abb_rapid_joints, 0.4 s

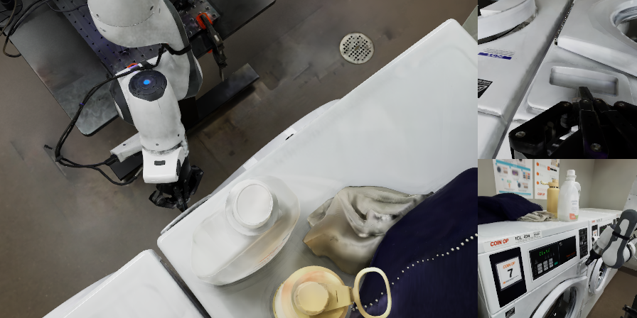R joints -13 20 -16 -149 -17 200 -15, 492 -236 -277, 45 -21 -87, 0 97 -24, 0. Camera 772 -312 1065, -21 17 -96, 64 77 0
MoveAbsJ [-13.5,20.0,-15.9,-149.0,-16.7,200.4,-14.7], vmax, fine, tool0;
g_MoveTo 0.0;

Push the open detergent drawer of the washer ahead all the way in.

MoveAbsJ [-12.7,21.3,-16.0,-147.5,-15.4,201.4,-14.4], vmax, fine, tool0;
g_MoveTo 0.4;
